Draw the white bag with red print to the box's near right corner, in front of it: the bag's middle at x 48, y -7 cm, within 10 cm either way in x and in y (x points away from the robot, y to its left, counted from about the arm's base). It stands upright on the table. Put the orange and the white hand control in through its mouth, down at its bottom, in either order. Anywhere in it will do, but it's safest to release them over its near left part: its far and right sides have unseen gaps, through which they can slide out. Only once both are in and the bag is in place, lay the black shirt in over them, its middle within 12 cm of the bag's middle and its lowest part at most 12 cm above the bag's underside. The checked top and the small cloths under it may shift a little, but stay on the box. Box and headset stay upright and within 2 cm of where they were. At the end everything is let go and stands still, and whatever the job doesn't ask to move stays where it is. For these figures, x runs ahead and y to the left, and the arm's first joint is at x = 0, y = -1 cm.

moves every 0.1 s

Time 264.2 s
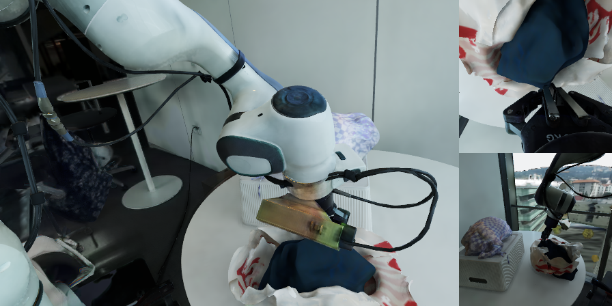C523 R530607370513593534419490558012e434472333

R503500502
R503500502
R503500502
R502500502
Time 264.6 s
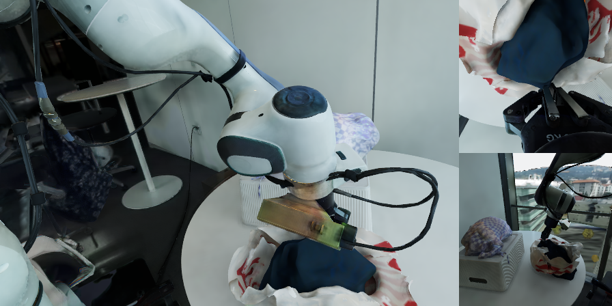C523 R530607370513593535419490558012e435472333

hold
hold
hold
hold
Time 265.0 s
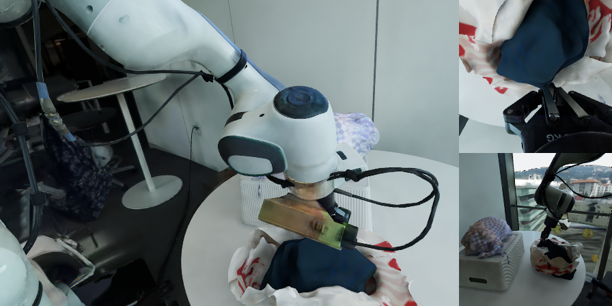C523 R530607371513593535419490558012e435472333

hold
R500500500499500500527
R500500500499500500527
R500500500499500500527
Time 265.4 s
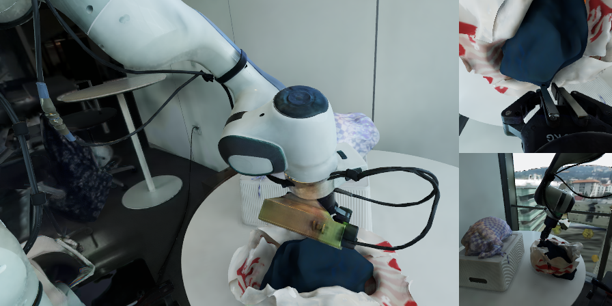C523 R531606371513593535419490558024e435472333

R499501499499500500519
R498501499499500500511
R498502499
R498502499
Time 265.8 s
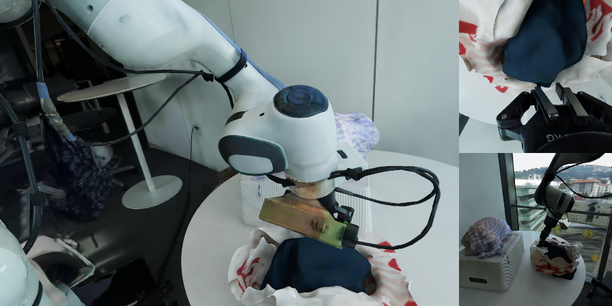C523 R531606371514593535419490558039e435472333

R498502499
R498501499
R498501499
R498500499
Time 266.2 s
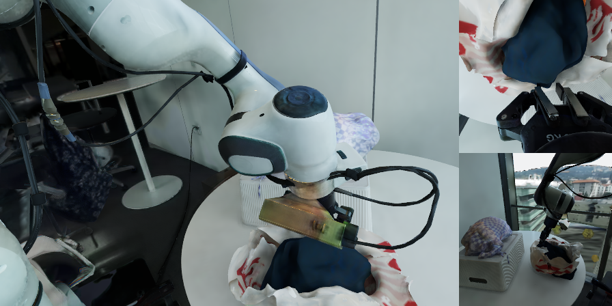C523 R531607371514593534419491558039e435472333

R498500499
R498500499
R497478495500501501540
R496456492500501501540
